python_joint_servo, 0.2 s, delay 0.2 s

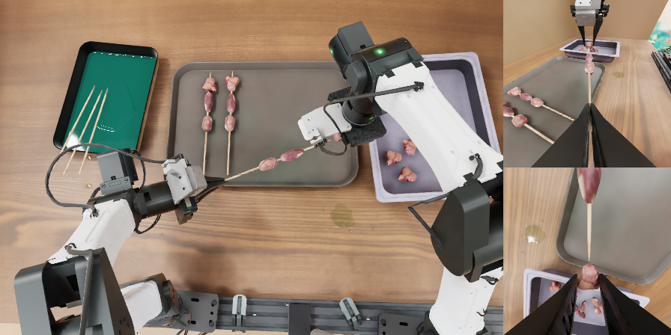R joints 27 119 103 -74 -3 -91, 354 -61 117, -3 7 -100, 89 46 1, 30. L joints 21 78 22 -16 69 71, 236 171 103, 43 -84 -33, -89 -46 0, 3. Camera 32 53 880, 29 7 -95, 11 -99 -4
right.servo_j([0.467, 2.072, 1.790, -1.285, -0.059, -1.590])
right.gripper.move(0.030)
left.servo_j([0.366, 1.363, 0.385, -0.287, 1.201, 1.248])
left.gripper.move(0.003)

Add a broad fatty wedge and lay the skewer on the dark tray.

right.servo_j([0.526, 2.069, 1.785, -1.273, -0.075, -1.506])
right.gripper.move(0.027)
left.gripper.move(0.000)
